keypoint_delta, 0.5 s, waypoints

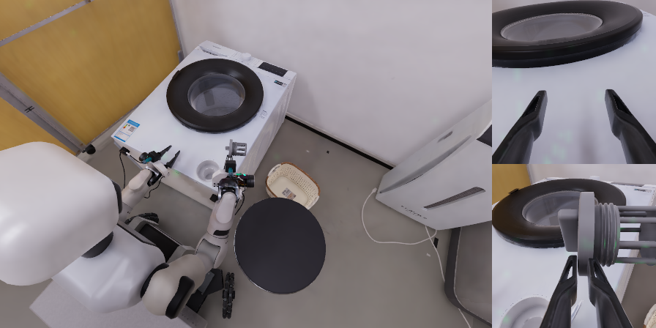R -37 648 355, -2 10 99, 100 8 1, 9. L -280 774 453, 53 3 85, 84 7 -53, 41. Camera 1298, 2 89 45, 100 -2 0

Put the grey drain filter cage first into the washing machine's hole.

R463474525425539468405539481
